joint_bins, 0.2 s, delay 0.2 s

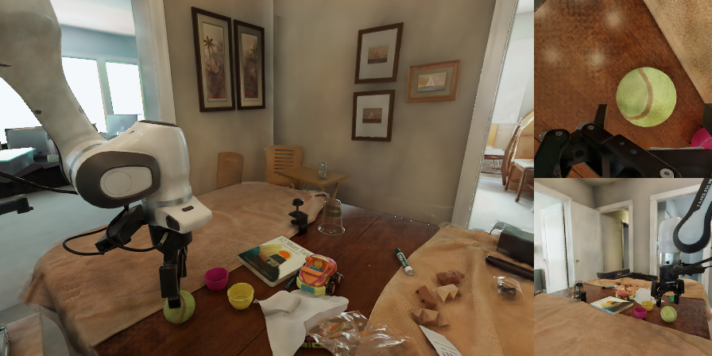R joints -9 -4 13 -163 2 159 35, 364 24 68, 1 1 -100, 54 84 1, 88. Camera 197 -440 443, 64 72 -27, 74 -67 0

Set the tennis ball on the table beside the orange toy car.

129 133 126 129 122 132 132 254
